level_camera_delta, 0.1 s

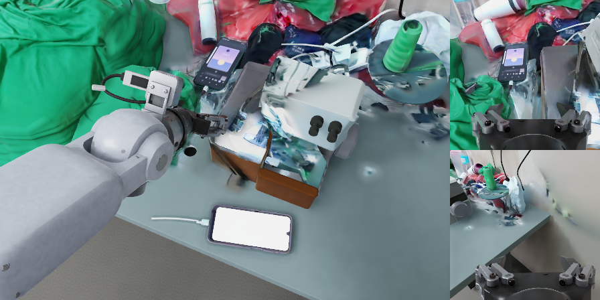R 706 478 87, -27 58 77, 94 -1 34, 90. L -42 624 412, 27 70 66, 93 0 -38, 90. Camera 731, 0 89 46, 100 0 0

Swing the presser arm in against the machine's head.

L513500494500500500500
